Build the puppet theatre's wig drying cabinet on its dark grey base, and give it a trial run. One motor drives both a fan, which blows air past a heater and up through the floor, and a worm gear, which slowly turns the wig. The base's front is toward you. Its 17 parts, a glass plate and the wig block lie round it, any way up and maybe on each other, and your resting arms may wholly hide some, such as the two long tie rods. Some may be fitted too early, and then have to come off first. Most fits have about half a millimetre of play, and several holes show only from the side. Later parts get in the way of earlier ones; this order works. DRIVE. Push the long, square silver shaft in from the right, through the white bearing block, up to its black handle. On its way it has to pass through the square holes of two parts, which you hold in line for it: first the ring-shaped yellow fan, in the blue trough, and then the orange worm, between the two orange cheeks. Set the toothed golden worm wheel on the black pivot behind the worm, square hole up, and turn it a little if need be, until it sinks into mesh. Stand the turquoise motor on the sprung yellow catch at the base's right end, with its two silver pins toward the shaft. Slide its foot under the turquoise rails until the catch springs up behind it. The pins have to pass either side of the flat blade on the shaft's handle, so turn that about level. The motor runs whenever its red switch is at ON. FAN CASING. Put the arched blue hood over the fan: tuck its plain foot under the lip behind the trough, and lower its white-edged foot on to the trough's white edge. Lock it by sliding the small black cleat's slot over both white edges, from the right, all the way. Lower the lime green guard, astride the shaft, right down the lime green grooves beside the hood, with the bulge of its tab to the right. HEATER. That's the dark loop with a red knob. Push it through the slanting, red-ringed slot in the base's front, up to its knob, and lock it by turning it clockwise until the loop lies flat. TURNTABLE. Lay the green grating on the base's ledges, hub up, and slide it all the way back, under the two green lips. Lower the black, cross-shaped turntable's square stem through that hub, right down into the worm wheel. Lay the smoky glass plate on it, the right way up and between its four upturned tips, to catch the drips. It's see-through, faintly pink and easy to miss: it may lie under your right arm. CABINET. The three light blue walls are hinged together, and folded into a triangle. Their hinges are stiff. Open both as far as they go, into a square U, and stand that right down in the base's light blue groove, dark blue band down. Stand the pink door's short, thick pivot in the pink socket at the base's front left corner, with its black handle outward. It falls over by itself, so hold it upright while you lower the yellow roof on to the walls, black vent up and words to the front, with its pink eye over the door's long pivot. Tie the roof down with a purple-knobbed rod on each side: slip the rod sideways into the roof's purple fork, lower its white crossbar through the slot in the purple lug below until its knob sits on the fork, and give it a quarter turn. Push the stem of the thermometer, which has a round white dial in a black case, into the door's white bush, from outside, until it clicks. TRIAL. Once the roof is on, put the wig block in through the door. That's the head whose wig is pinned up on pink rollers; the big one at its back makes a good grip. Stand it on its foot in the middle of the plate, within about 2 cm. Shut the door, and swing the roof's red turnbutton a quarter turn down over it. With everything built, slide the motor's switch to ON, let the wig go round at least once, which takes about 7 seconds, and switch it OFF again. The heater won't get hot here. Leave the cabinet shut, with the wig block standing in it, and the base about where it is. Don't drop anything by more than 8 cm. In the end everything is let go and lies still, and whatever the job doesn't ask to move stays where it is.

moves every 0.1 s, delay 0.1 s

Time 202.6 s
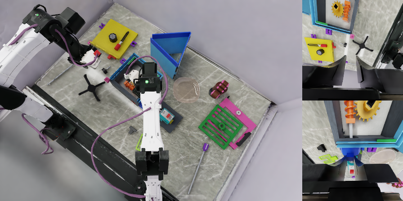C575 R500696298480597516565501576024 L437669330538590481452502412034

R498502498
R501502501500500500490
R503503503501500499490
R504502504502500498490
R506503507503500498490
R508503509504500497490
R509503511504501496490
